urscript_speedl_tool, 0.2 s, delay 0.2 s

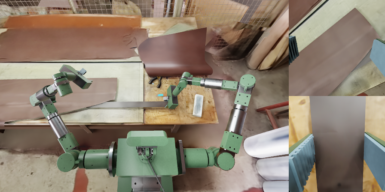R 174 1108 543, -23 97 0, -1 0 100, 48. L -358 804 571, 3 83 56, 79 33 -52, 86. Camera 1136, 0 88 48, 100 0 0

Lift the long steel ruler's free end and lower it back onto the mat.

speedl(in_tool([0.045, -0.002, -0.173, 0.02, -0.08, 0.00]), a=5) # right
rq_move(167) # right
speedl(in_tool([0.000, 0.000, 0.000, 0.00, 0.00, 0.00]), a=5) # left
rq_move(0) # left
